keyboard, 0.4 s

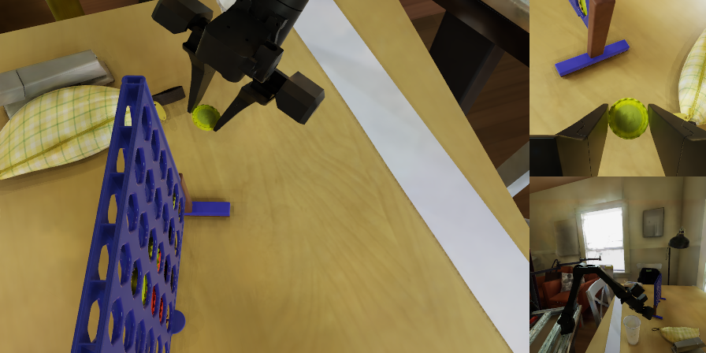R -63 463 315, -51 73 -45, -81 -24 53, 29. Camera 532, 0 89 46, 100 0 0

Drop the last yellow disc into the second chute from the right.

> d7 r12 s2 k1 j4 x5
